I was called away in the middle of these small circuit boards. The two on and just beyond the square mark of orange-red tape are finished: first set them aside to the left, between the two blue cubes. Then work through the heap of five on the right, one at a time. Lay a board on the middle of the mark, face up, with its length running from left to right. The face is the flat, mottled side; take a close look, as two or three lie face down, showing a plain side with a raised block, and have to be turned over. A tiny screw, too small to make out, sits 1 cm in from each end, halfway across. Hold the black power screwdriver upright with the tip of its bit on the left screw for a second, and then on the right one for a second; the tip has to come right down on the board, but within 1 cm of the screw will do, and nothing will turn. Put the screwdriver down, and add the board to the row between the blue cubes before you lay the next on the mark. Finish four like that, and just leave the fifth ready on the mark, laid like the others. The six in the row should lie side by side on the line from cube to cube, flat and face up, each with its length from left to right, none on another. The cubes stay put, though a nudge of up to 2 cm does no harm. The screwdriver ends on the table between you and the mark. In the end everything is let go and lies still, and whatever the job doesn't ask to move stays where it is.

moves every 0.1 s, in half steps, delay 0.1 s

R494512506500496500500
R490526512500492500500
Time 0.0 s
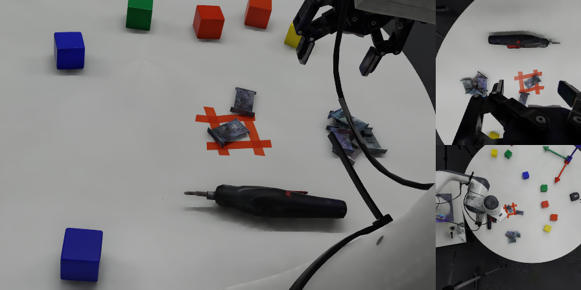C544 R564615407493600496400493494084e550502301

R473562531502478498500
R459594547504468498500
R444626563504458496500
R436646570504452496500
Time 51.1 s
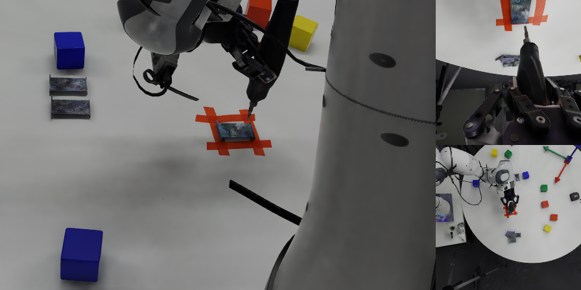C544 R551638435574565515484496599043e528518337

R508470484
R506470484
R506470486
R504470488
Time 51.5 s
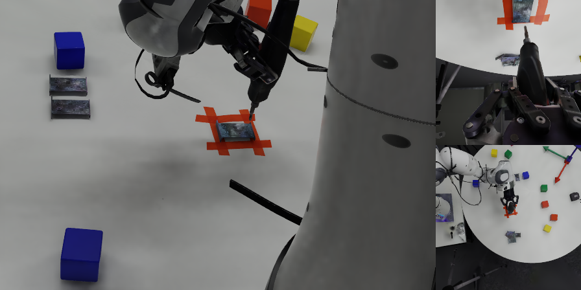C544 R552637434574565515483497598043e528518336

R504480492
R502494496
R502516498
R502534502
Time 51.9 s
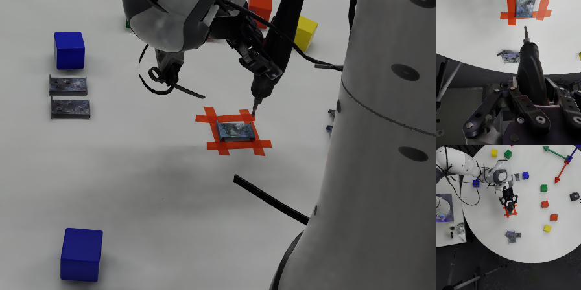C544 R552634433574566516482497598043e530515333

R500538506
R500536510
R500530512
R500524514
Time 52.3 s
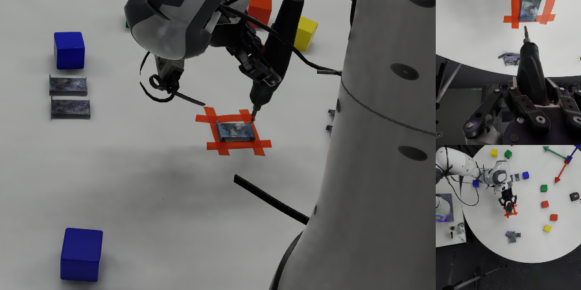C544 R552637431573566516480498598043e530516334

R500520514
R500518514
R500518514
R502516514
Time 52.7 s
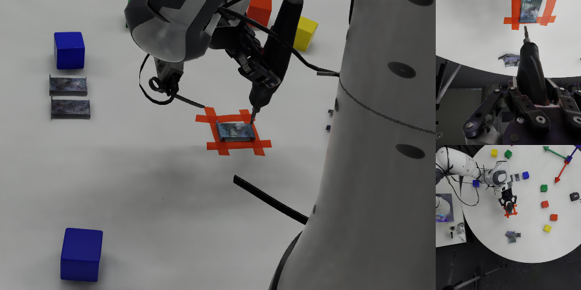C544 R552638431573566516481498598043e529516334

R500512516
R500506514
R500504512
R500504506
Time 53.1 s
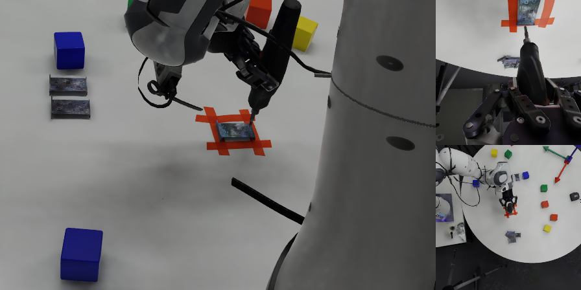C544 R552640433574566516482497598043e528518336

R500512500
R500518498
R500518498
R500516498
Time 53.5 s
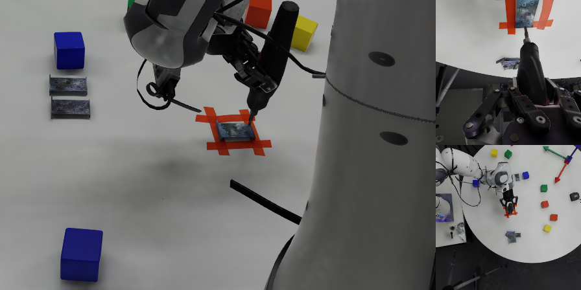C544 R552642433574566516482497598043e528519337

R500508498
R500506496
R500506496
R500506496
R500506496
R500506496
R500506496
R500506496
R500506496
R500506496
R500506496
R500506496
R500506496
R500506496
R500506496
R500506496
R500506496
R500506496
R500506496
R500506496
R500506496
R500506496
R500506496
R500506496
R500506496
R500506496
R500506496
R500506496
R500490496
R500474496
R500438496
R500404496
R500400490498502508490
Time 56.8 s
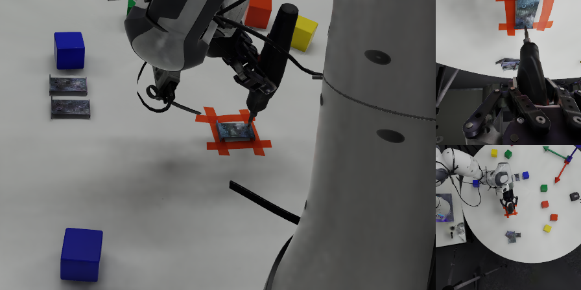C544 R552642434574565516482496598043e528519337

R498400482496502512490
R501428460493502528490
R502456442491502544490
R504480428490502560490
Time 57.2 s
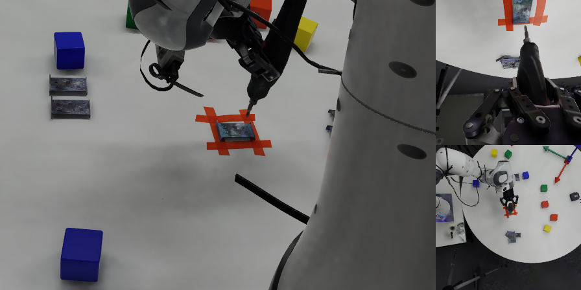C544 R552636433568572515484495599043e531515333

R508488420490502570490
R506490416492502574490
R502488414492500576490
R496488414494500576490
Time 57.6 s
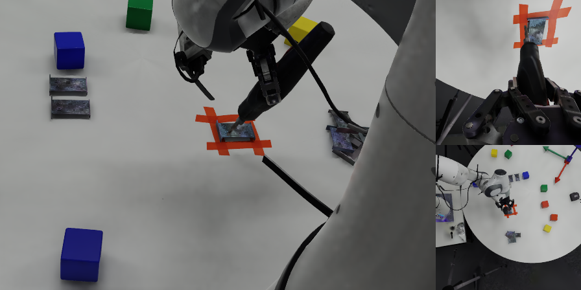C544 R553642422535594507490496599043e540509325

R492490416496498576490
R488492420498498576490
R486494424498498576490
R486494428498498576490
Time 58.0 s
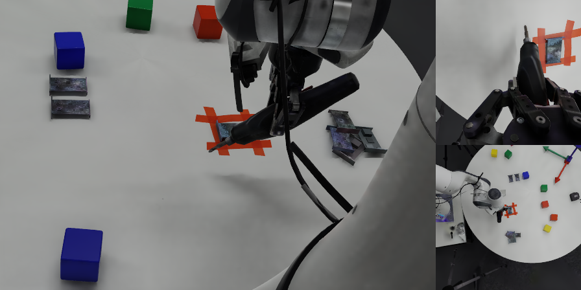C544 R554647410496600502496498600043e546507320

R482494432500498578490
R478494433500496580490
R476494439500496582490
R475500453502496574490
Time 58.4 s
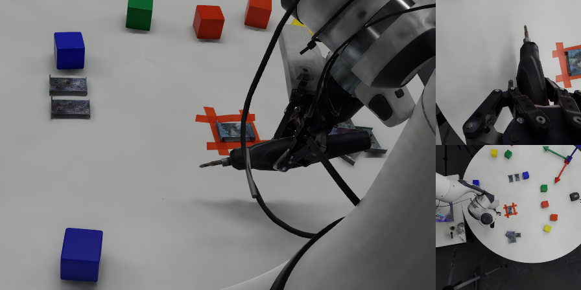C544 R555652398464593499500501600043e549507320

R477504467502498568490
R476512493505496552490
R476516511507496538490
R473518527509494526490
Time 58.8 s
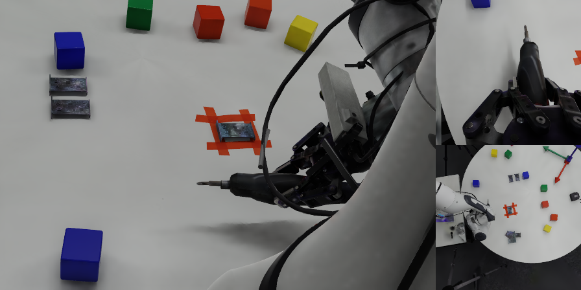C544 R555658387440580498501504600043e554511327

R471516533510494518490
R471504537510494516490
R473492537510496514490
R475478539510496514490
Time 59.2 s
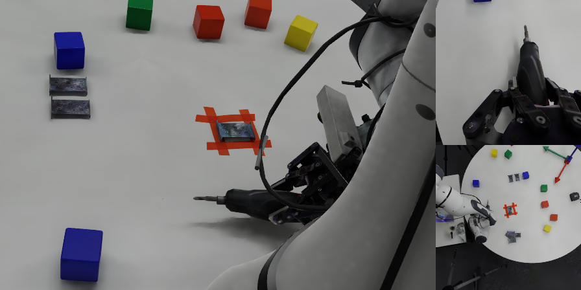C544 R555666386436577496500505600043e555516336

R475468537512496512490
R475462537512496512490
R473460535512498514490
R473460535512498514490
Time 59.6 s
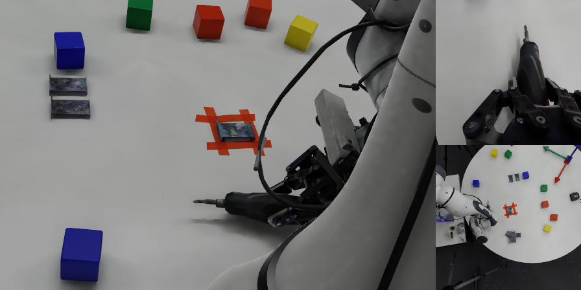C544 R555667387437577496500505600043e555517337

R473460533512498514490
R477464527510498510490
R484472518506498508490
R490480508504500504490
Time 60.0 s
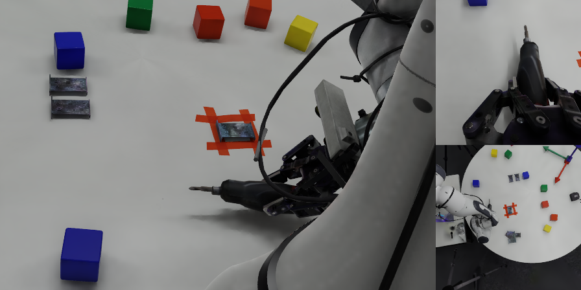C544 R553664391433575498499501600043e556517337

R496486500
R498494496
R498498494
R496502492
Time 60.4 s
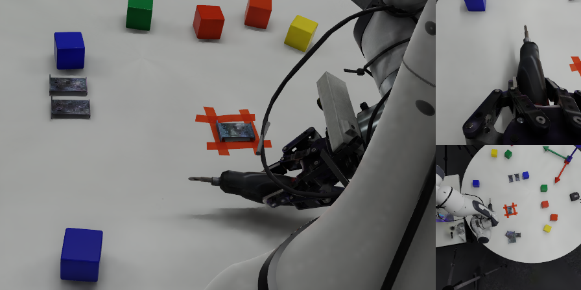C544 R552662392432573499499500600043e556516336

R496502492
R498502494
hold
hold
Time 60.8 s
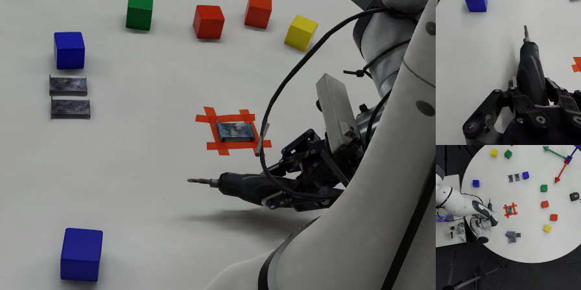C544 R552662391432573499499500600043e556516336

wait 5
R502506500
R500510500
R500518500
R500526500
